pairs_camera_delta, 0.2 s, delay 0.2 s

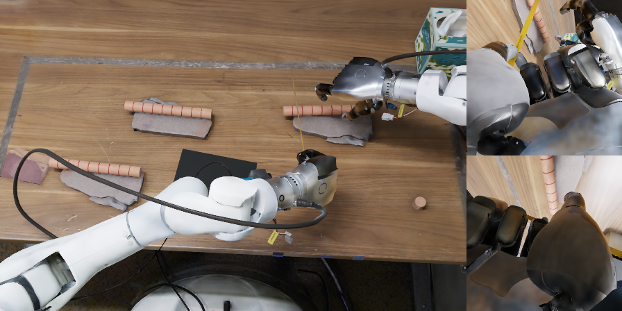R 218 -104 1153, -9 27 96, 73 67 -12, 45, tips -24 -139 242, -22 -193 243, -3 -143 149, 20 -139 146, 38 -145 136. L 147 35 1084, -2 -26 96, 97 -23 -4, 0, tips -15 155 233, -17 162 232, -4 148 149, 15 150 144, 34 154 132. Camera 1114, 0 -44 -90

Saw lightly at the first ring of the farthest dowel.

R: position x=+28 y=-8 z=+34 rotation rx=-7.9 ry=+5.7 rz=+22.2 grip=+3 thumb thumb_x=+0 thumb_y=+0 thumb_z=+0 index index_x=+0 index_y=+0 index_z=+0 | L: position x=-2 y=+13 z=+12 rotation rx=+1.1 ry=-0.3 rz=+0.5 middle middle_x=+0 middle_y=+0 middle_z=+0
